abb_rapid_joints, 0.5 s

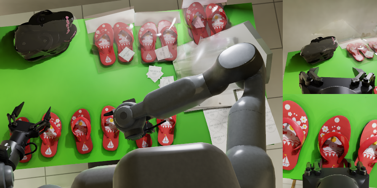R joints 4 72 -85 109 155 2 74, 176 -9 18, -13 -9 -99, 19 -98 7, 60. L joints 122 -64 -71 -137 -31 31 25, 293 320 231, 78 -24 -58, -28 -96 2, 89. Camera 114 0 1339, 16 -2 -99, -10 -100 0
T_ROB_R: MoveAbsJ [4.1,72.5,-85.3,109.3,154.6,2.5,73.8], vmax, fine, tool0;
T_ROB_R: g_MoveTo 59.5;
T_ROB_L: MoveAbsJ [121.8,-64.1,-71.4,-136.9,-30.9,30.6,25.4], vmax, fine, tool0;
T_ROB_L: g_MoveTo 89.4;

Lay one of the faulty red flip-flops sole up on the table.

T_ROB_R: MoveAbsJ [7.4,69.9,-82.8,114.8,155.9,1.0,74.1], vmax, fine, tool0;
T_ROB_R: g_MoveTo 44.3;
T_ROB_L: MoveAbsJ [122.1,-63.7,-71.3,-136.8,-31.3,30.3,24.9], vmax, fine, tool0;
